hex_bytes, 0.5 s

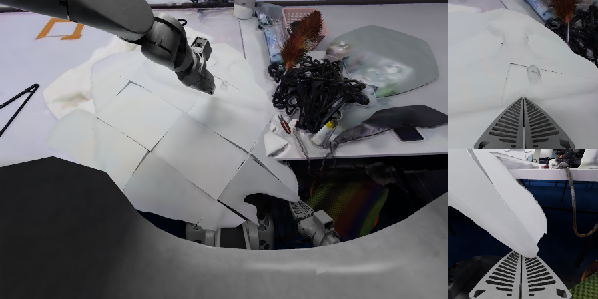R 282 783 209, -29 47 83, 95 1 33, 0. L -55 495 546, 21 85 48, 91 0 -41, 0. Base. Head 0 60. Camera 653, 0 87 50, 100 1 0

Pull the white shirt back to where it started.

7FD8057F97F68137F0FFF80E80D7F18008047F9FFF8007FF7FD800800
